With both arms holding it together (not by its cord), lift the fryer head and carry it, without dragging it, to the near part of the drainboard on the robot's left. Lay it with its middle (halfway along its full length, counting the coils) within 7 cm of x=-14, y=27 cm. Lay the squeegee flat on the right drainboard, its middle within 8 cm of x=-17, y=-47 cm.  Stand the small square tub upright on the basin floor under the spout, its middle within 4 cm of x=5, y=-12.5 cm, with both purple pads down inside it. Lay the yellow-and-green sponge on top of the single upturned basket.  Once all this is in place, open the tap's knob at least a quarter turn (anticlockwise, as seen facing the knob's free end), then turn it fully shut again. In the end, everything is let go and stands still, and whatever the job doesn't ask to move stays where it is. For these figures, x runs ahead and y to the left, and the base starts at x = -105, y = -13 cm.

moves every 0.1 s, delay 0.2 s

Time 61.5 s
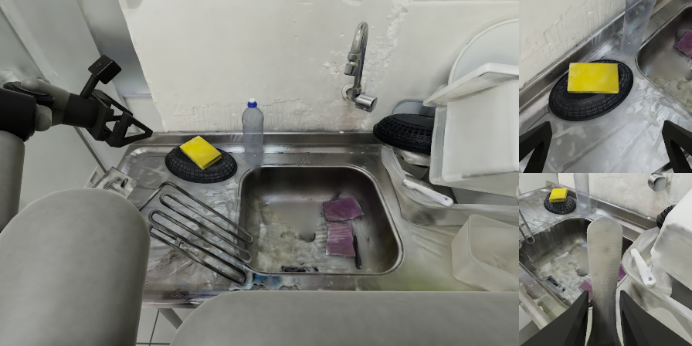C547 R601584304440532574578500563025e571596205 L432584369556564553569499428089e419583263

B497490481
B497490481
B497490481
B496490481
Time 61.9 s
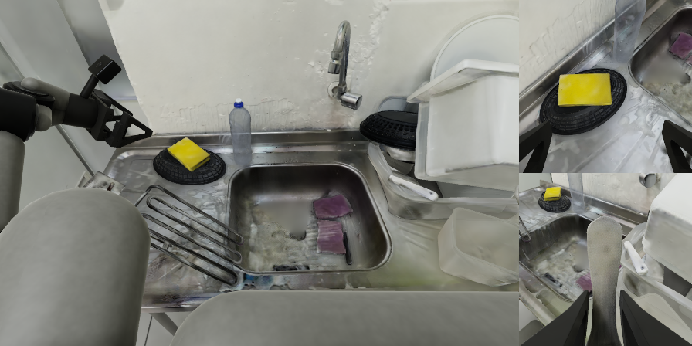C547 R606581302440532574578500563025e576593203 L438582368556564553569499428089e424580262

B496491481
B498488485
B499486488
B501483491
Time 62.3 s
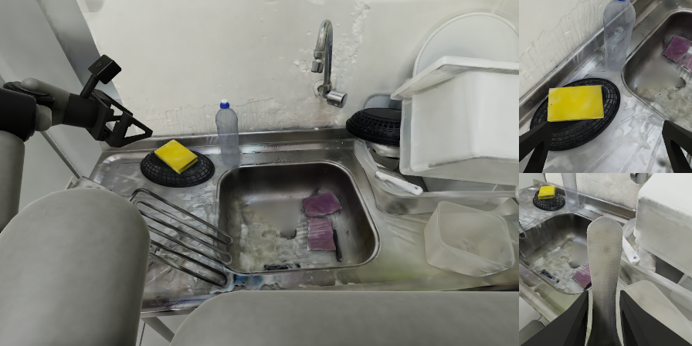C546 R601586306440532574578500563025e572597208 L433586371556564553569499428089e419585265

B501481493
B501480493
B501480493
B502480493
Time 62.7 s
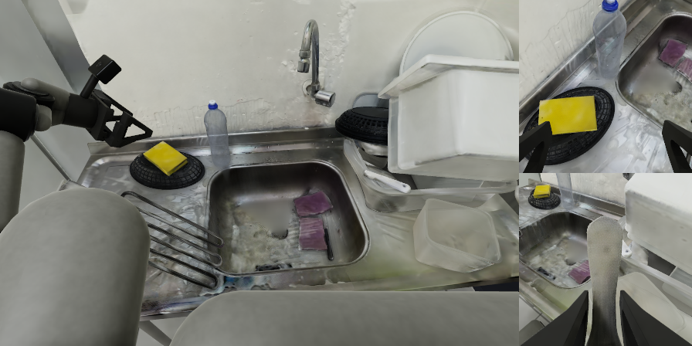C547 R606588301441532574578500563025e576599202 L437588367556564553569499428089e423587261

B502480493
B502480493
B502481494
B502481494
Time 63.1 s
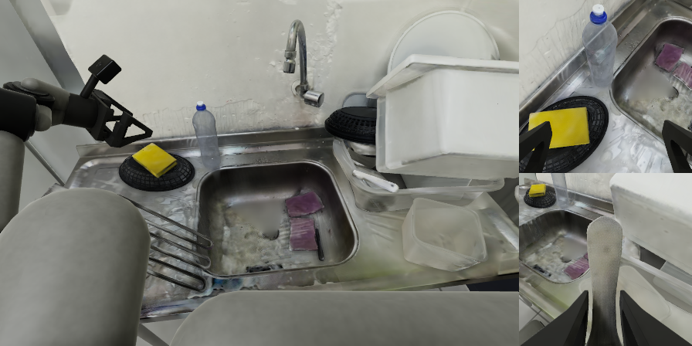C546 R605583305439532573577500564025e576594205 L435583368555564554570499429089e423582262

B502481493
B502481493
B502481493
B502481493
